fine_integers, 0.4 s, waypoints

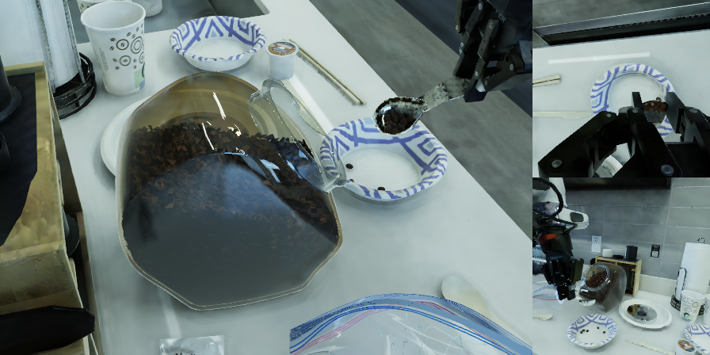R 412 30 157, 8 -27 -96, -25 93 -28, 29. Camera 590 610 503, 5 -76 -65, -100 -7 0
41216,3045,15677,-4041,30449,-4309,2891

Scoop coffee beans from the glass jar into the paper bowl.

41635,-602,13574,-5822,31246,-6194,28
